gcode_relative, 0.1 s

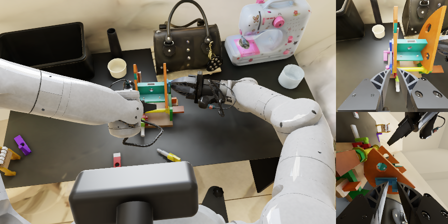R 543 -91 137, 26 96 -3, 10 1 99, 21. L 455 50 139, 58 -1 -82, -1 -100 0, 24. Camera 0 -27 856, 51 -4 -86, -7 -100 0

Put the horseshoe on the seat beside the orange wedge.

T1 G91 G1 X-1.0 Y-4.7 Z-0.3 A-0.1 B-0.1 C0.0 S26.4
T2 G91 G1 X-14.8 Y11.4 Z-12.3 A-0.2 B4.8 C0.7 S34.2
